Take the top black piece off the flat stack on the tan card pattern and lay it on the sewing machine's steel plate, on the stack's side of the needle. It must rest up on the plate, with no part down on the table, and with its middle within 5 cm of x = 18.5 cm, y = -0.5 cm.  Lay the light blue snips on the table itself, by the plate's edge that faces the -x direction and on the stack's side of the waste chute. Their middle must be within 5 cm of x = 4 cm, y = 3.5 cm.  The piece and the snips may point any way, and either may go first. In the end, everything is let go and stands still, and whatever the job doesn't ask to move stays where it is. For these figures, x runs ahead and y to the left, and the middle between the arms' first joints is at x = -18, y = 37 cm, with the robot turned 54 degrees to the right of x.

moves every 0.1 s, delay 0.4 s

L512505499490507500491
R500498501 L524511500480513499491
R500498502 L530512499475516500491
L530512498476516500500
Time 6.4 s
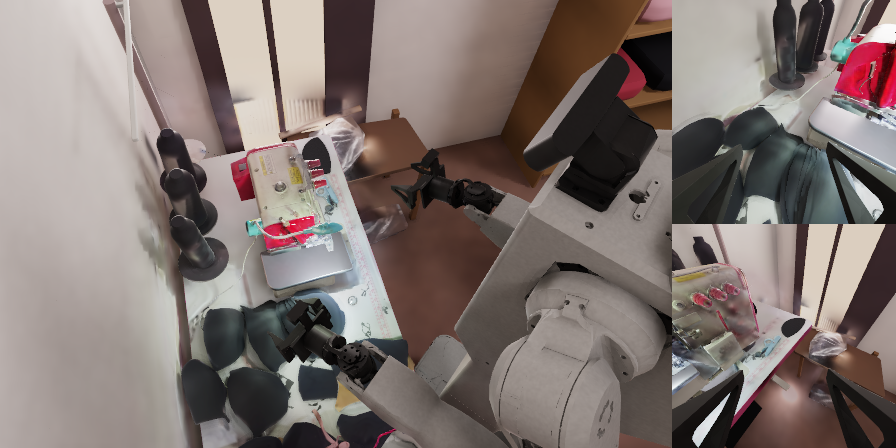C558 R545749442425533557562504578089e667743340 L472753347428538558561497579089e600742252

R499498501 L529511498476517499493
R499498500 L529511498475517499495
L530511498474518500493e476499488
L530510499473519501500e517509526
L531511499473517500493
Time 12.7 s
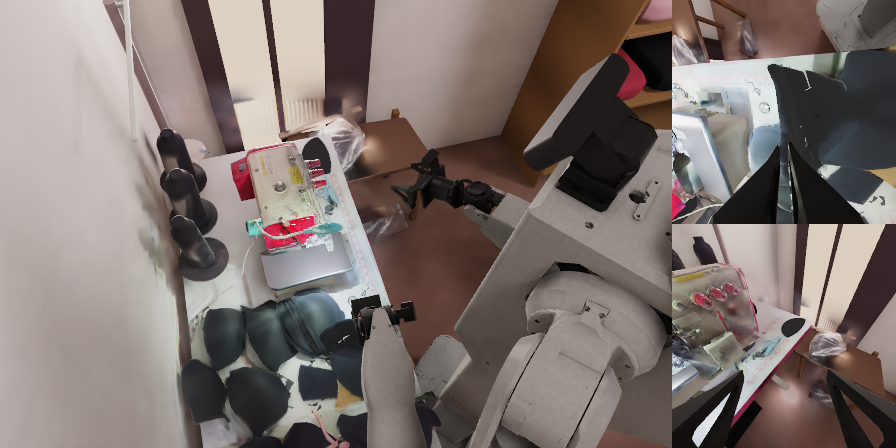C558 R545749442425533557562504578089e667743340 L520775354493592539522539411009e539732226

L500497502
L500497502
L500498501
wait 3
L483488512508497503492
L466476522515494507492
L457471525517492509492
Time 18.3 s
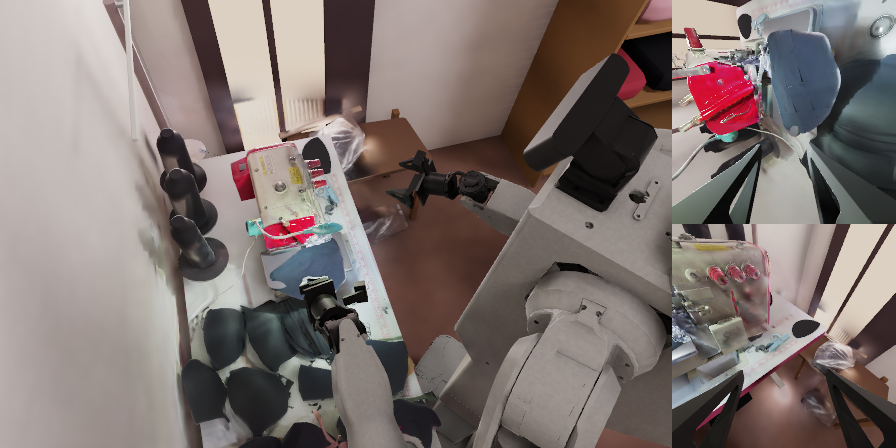C558 R540754445417538541540489591089e674743361 L487754365464561570520579442049e540731223

R487507520512481490500
R487507520512481490500
R487507518511481490500
R487506519511481491500
R486505520512481491495
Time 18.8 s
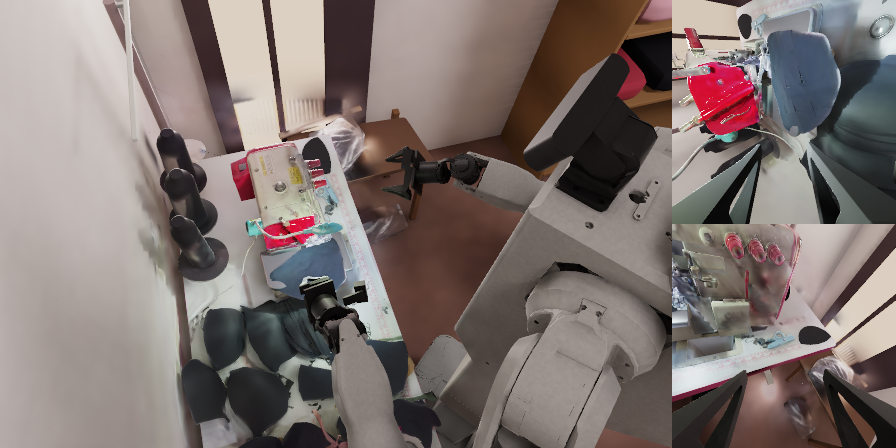C558 R534758450413544523511471595082e677740386 L487754365464561570520579442049e540731223

R487505521512482491495
R487505521511482491500
R486504521511482491500
R485504521511482491500
R485503521511482492500
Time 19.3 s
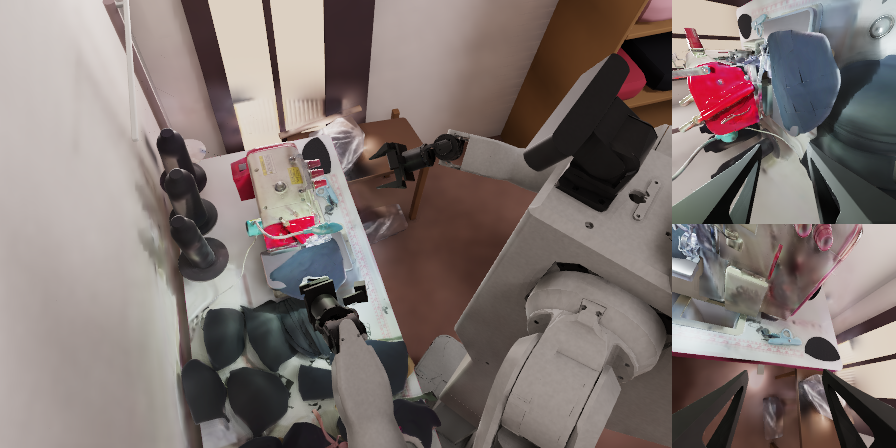C558 R528764456417556502472456585079e673732413 L487754365464561570520579442049e540731223

R484504520511482492495
R484504520512482491495
R483504518511482491495
R482503517511481491500
R479504518511481491495
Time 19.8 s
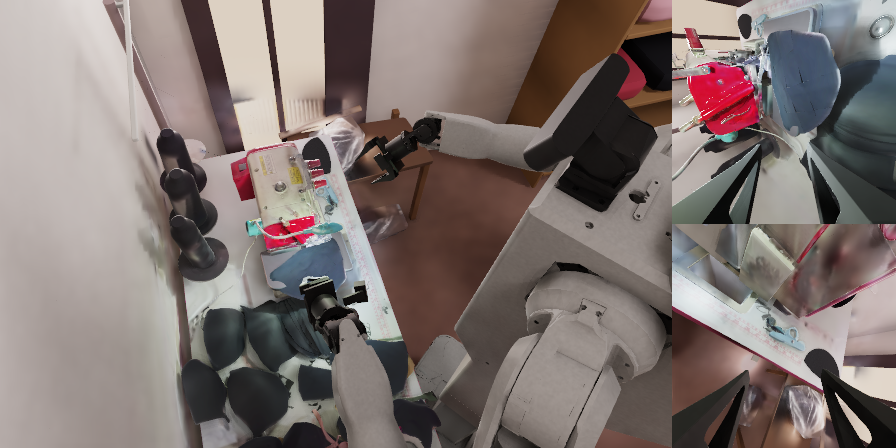C558 R522770462429570487439451562076e662726431 L487754365464561570520579442049e540731223

R476505515511481492500
R474506512511481492495
R474506511510481491500
R474505510510482492495
R474504510510482492500
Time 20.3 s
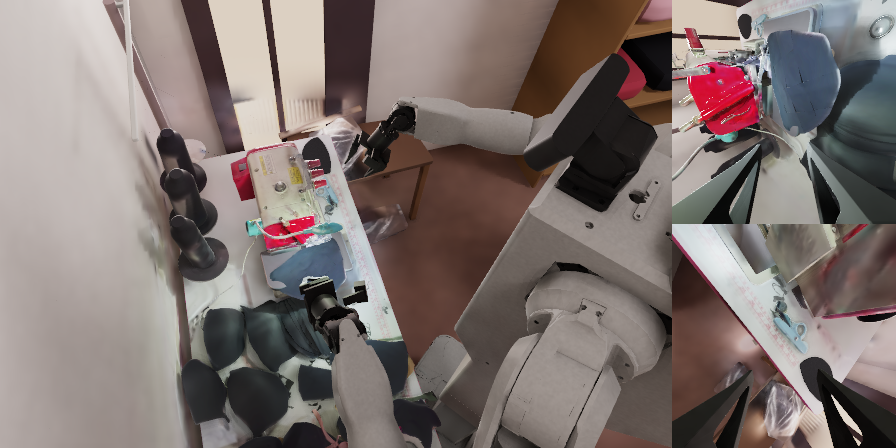C558 R516776468448583480416454529068e645721440 L487754365464561570520579442049e540731223

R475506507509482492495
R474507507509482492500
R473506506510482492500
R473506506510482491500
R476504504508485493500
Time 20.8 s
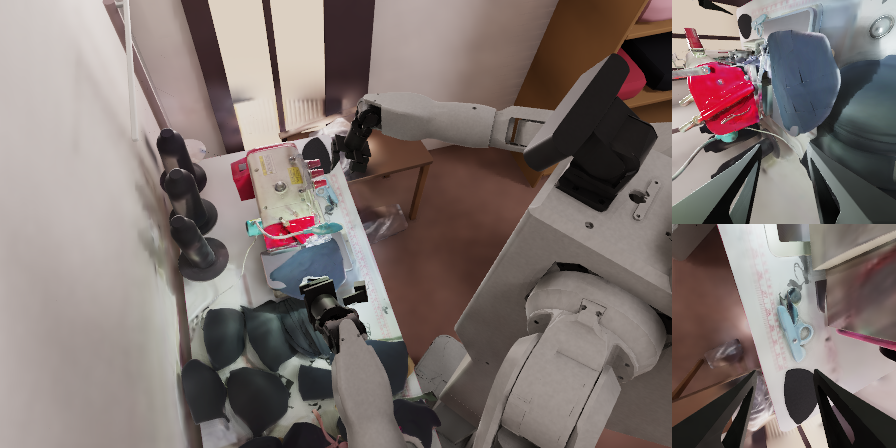C558 R506782472470594482406468491060e623718444 L487754365464561570520579442049e540731223

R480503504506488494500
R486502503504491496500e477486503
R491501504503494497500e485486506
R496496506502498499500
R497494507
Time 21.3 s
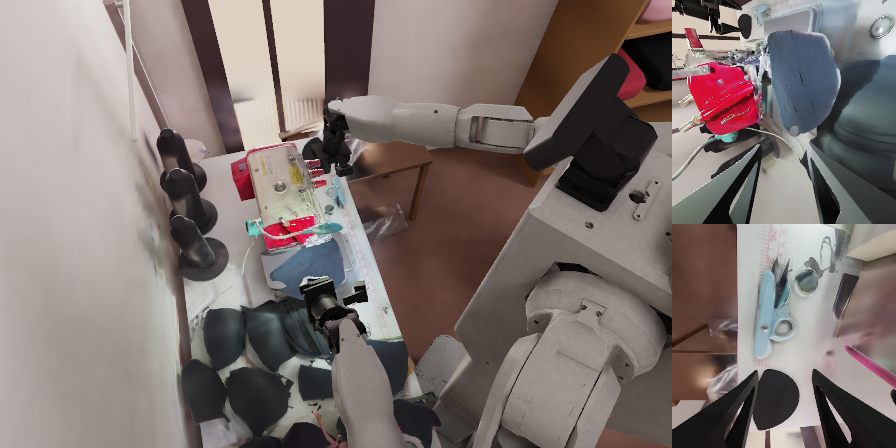C558 R496787474489599490410486458058e602714443 L487754365464561570520579442049e540731223

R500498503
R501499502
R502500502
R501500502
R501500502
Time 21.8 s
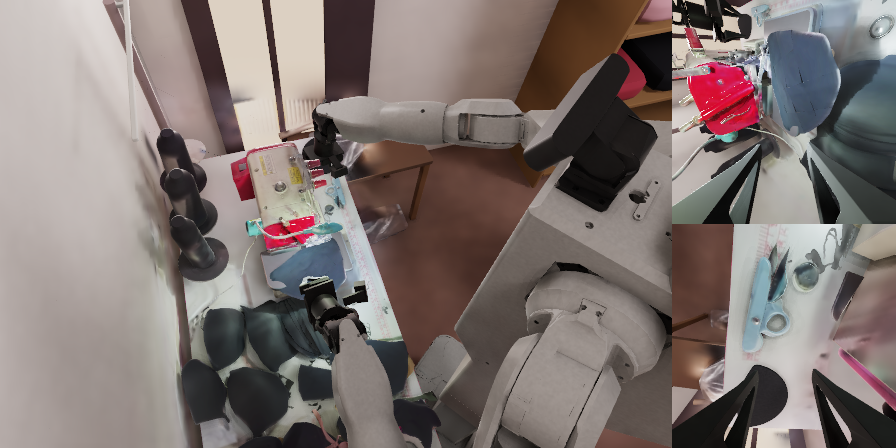C558 R492788474493599493413490451058e596710443 L487754365464561570520579442049e540731223

hold
R510503501500506500494
R519506502500512500494
R526510502500514500495
R530515502500514499500
R522520499499509499500
R512521497499504499500
R503519498e498502498
R498517497
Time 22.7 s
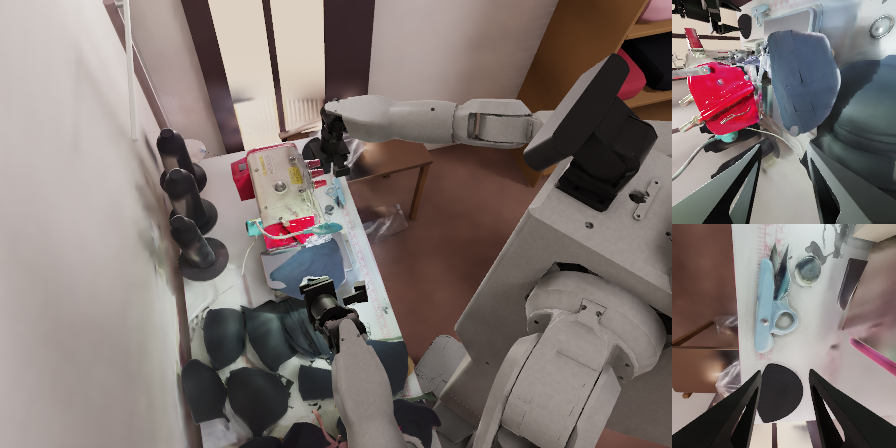C558 R498788477490599496407489466051e602712444 L487754365464561570520579442049e540731223

R496512498
R496509498
R497506498
R498504498
R498503498500499500460
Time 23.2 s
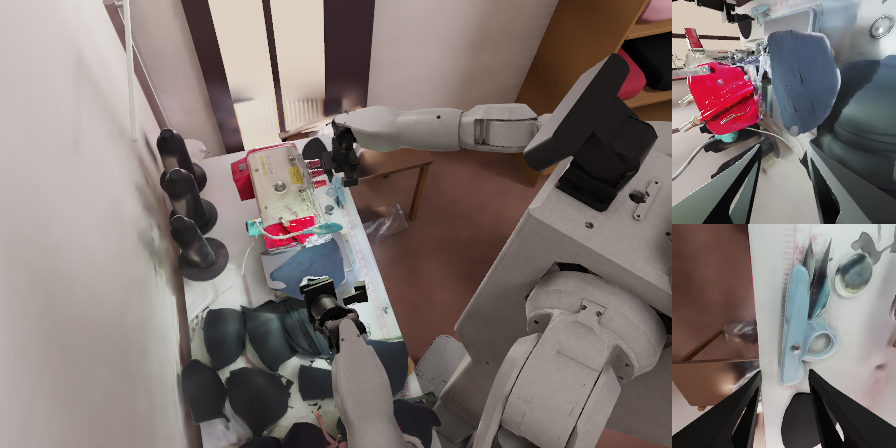C558 R504798476493600495404492472050e606714444 L487754365464561570520579442049e540731223

R499503498500499500460
R496502496500500501464
R496502495500500501476
R496502495499499501476
R498502496499499501477
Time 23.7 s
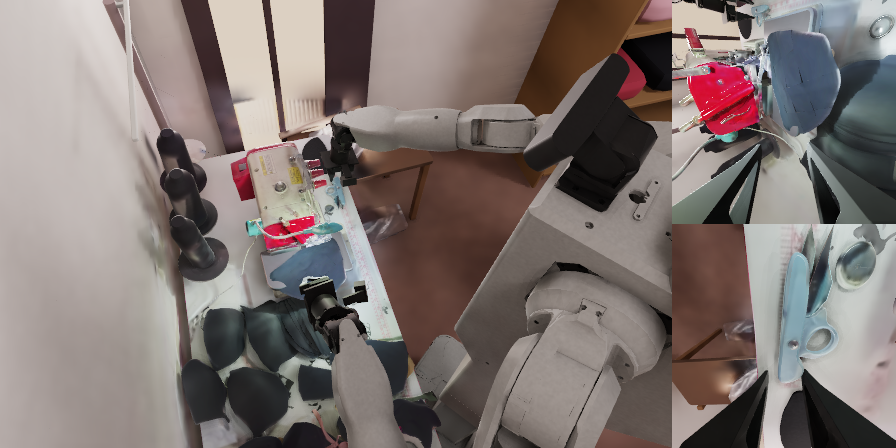C558 R503799478492600496404492472030e605714443 L487754365464561570520579442049e540731223

R498493496
R499485496
R507473494500498500490
R516466496501497499490
R515477503
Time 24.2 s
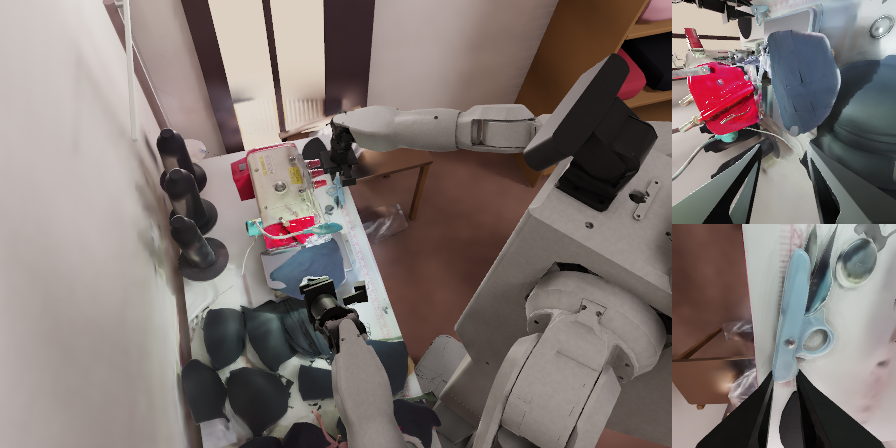C558 R503799477492600496404491472024e605714444 L487754365464561570520579442049e540731223

R510492508
R506500506
R503500502
R503500502
R502499502
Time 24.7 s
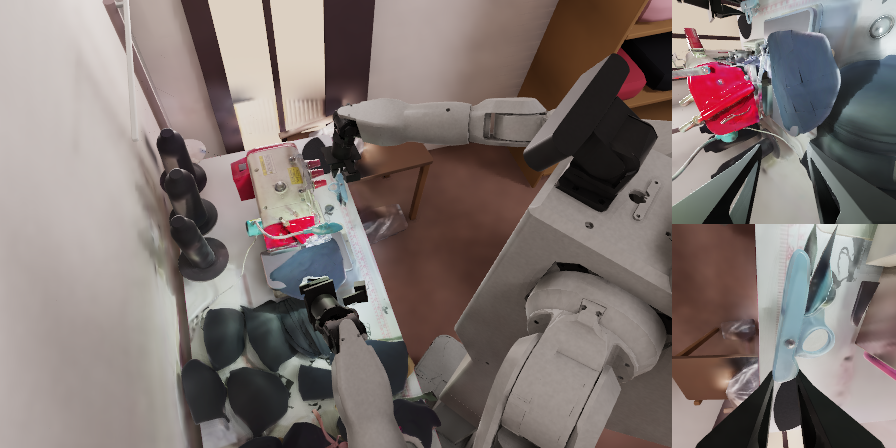C558 R504788473490599495406489468024e612713447 L487754365464561570520579442049e540731223

R502499502
R501499502
hold
hold
R505499479499500502490
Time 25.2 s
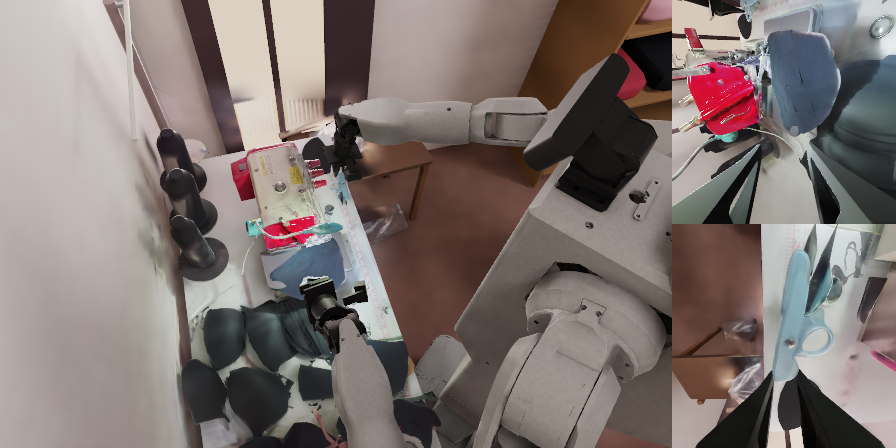C558 R505789474491599495406490469024e613713447 L487754365464561570520579442049e540731223

R510499457498500505490
R515503442497499506490
R519507444497499505490
R518506448498500503490
R514503452499500502490
R512503455
R511503457
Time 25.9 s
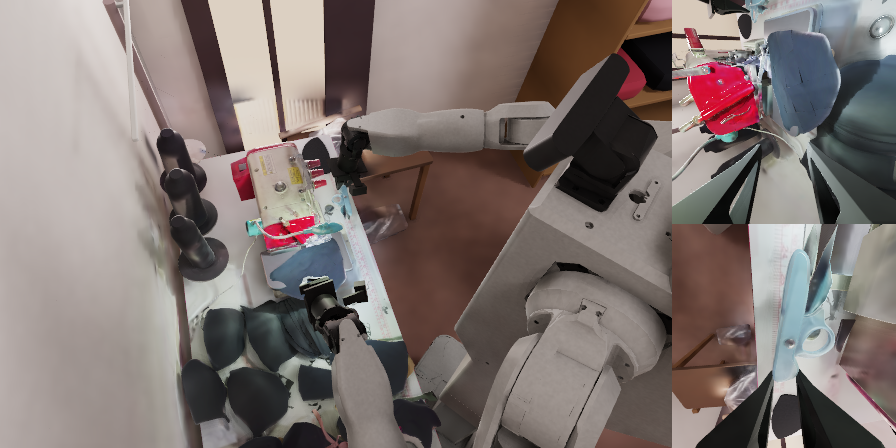C558 R508788458485599493406483469024e621716446 L487754365464561570520579442049e540731223

R511504458
R512505457
R512506456
R511505455e509514485
R510504456e508515484
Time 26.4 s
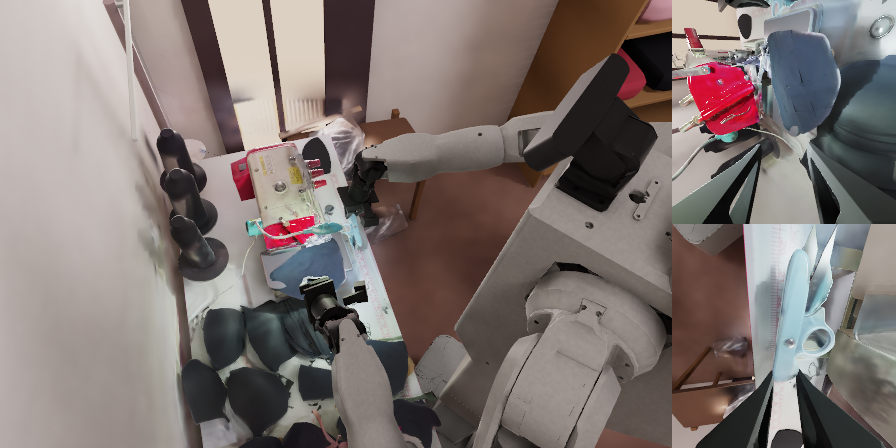C558 R514789434481598492407480469024e631720443 L487754365464561570520579442049e540731223

R510505452
R509506454
R509507456
R505512472
R501517488
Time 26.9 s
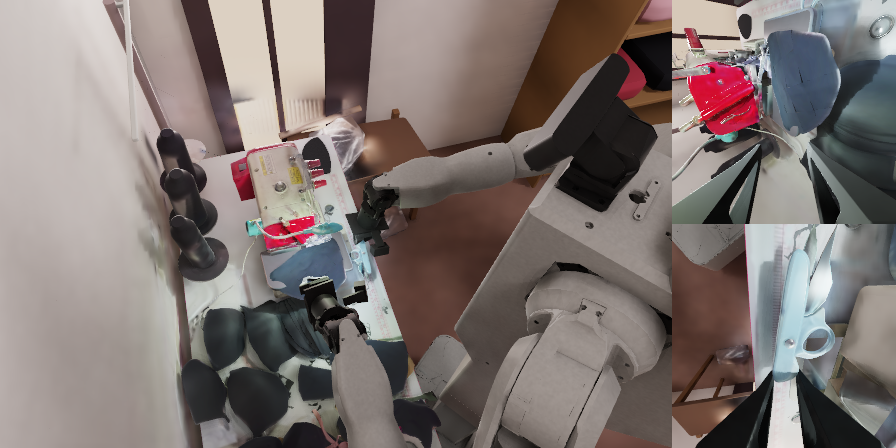C558 R520791414482598493407481470024e635726437 L487754365464561570520579442049e540731223

R499517499
R499513502
R499506500
R499502499
R499502499
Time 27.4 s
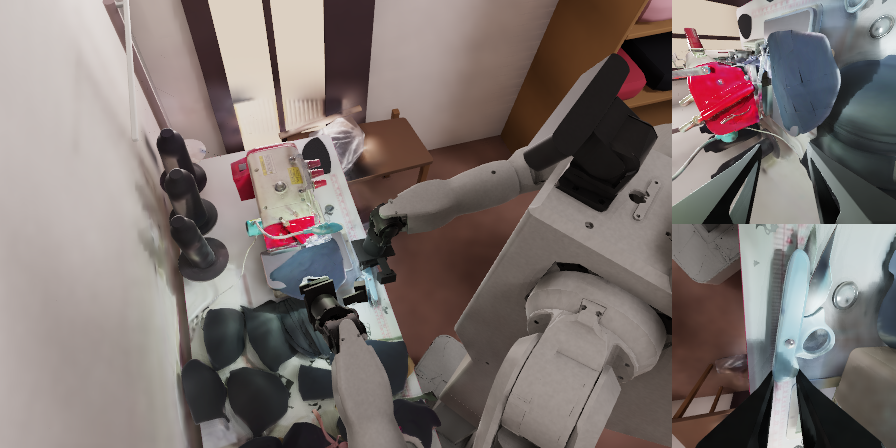C558 R523797399483598492407481469024e637730432 L487754365464561570520579442049e540731223

R499502499
R499502499
R499501500
R498501500
R499501500
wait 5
R499501500500500501517
R499501500500500501517
R499501500500500501515
R504503501
R503503501
R503502501
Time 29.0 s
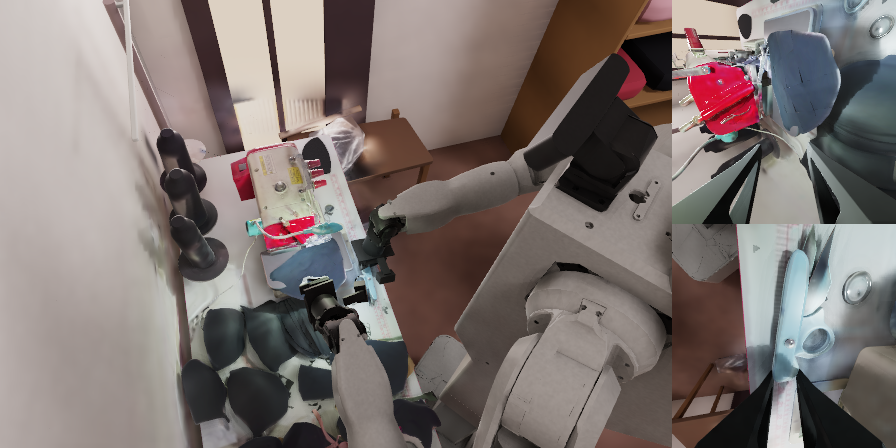C558 R522798400481598492407480469031e637730431 L487754365464561570520579442049e540731223

R503502500
R504490501
R504478501
R507465506500500500510
R507456509499500502509
R511453516500500503516
R514454520501500502513
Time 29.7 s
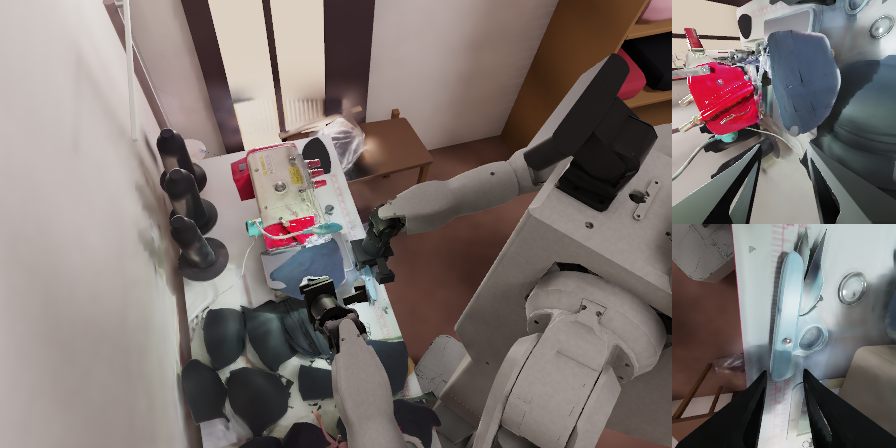C558 R523798400482598492407481469039e637730432 L487754365464561570520579442049e540731223

R508470513500500502507
R499484506
R495493500
R495493497
R495493497
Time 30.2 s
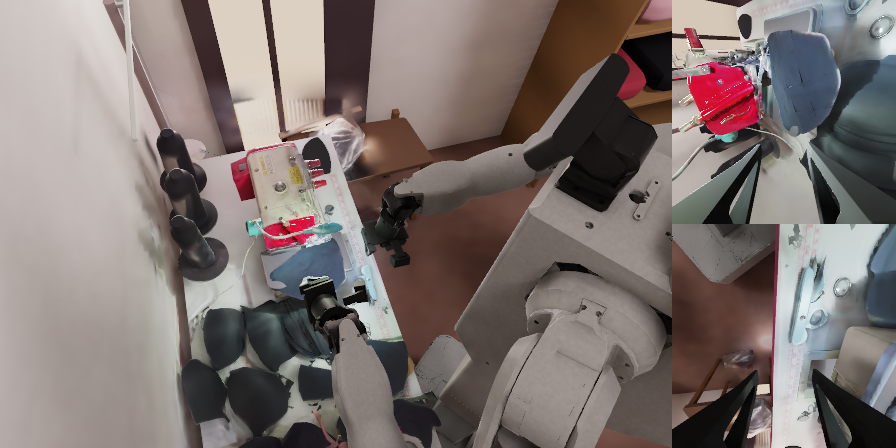C558 R531781405484598492407482469058e644724438 L487754365464561570520579442049e540731223

R494492498
R496494499
R497496499
R498497499
hold
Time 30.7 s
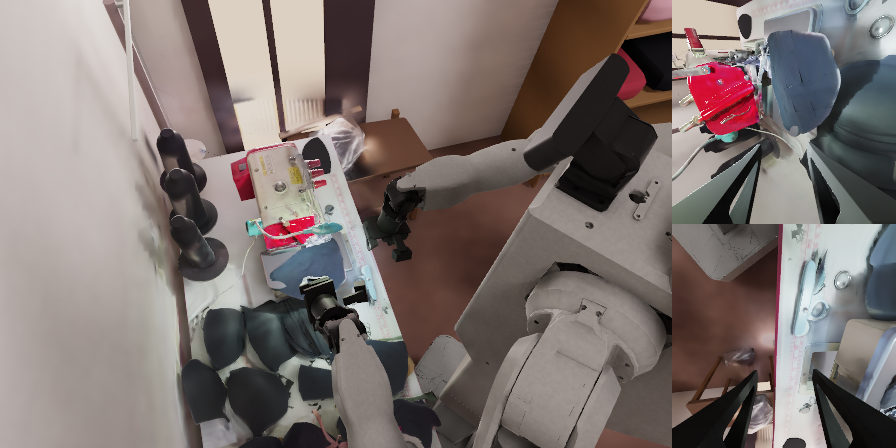C558 R532780407483598492407481469059e645723439 L487754365464561570520579442049e540731223

hold
hold
hold
hold
hold
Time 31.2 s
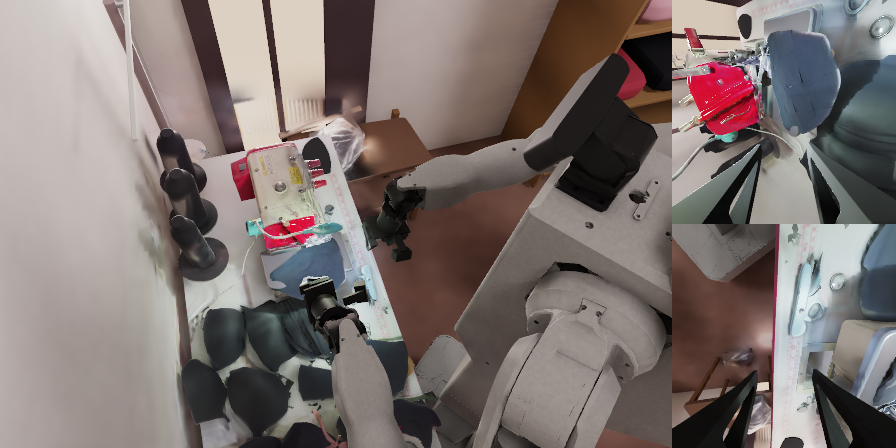C558 R531779406482598492407480469059e645723440 L487754365464561570520579442049e540731223

hold
hold
hold
hold
hold
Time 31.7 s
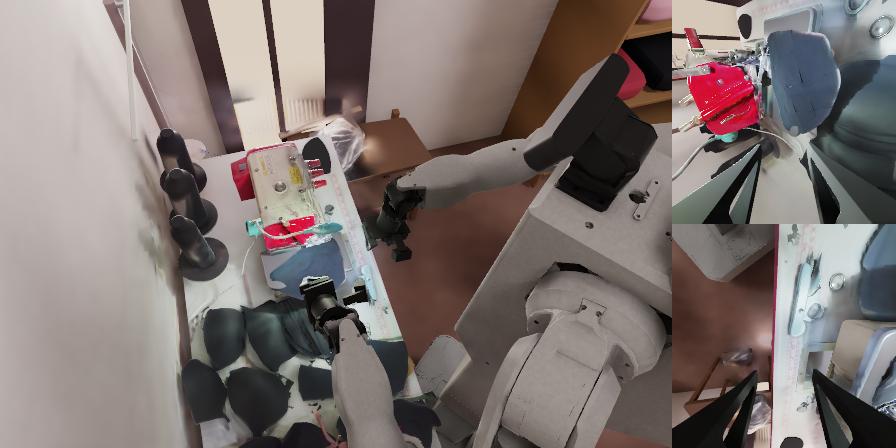C558 R531779406482598492407480469059e645722440 L487754365464561570520579442049e540731223

hold
hold
hold
hold
hold
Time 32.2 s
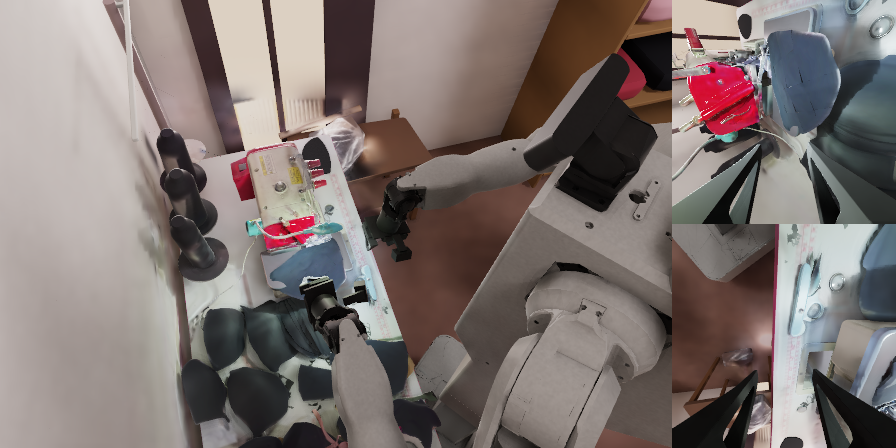C558 R531779406482598492407480469059e645722440 L487754365464561570520579442049e540731223

done
